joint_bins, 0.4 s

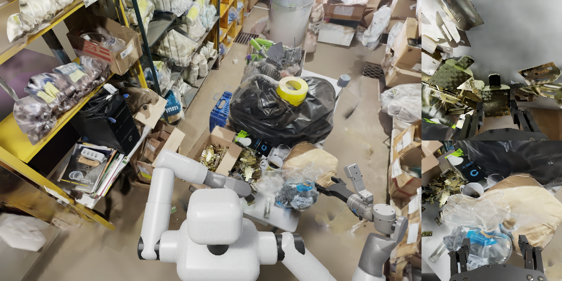R joints -67 44 104 -122 49 59 69, 258 -439 263, 75 30 -59, 37 -93 0, 72. L joints -105 -5 114 -101 4 59 -63, 412 -85 35, 63 1 -78, -47 80 -37, 40. Camera -159 11 1185, 56 2 -83, 1 -100 -1

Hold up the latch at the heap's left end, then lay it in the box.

128 128 128 128 128 128 128 255 121 127 127 125 120 128 128 0
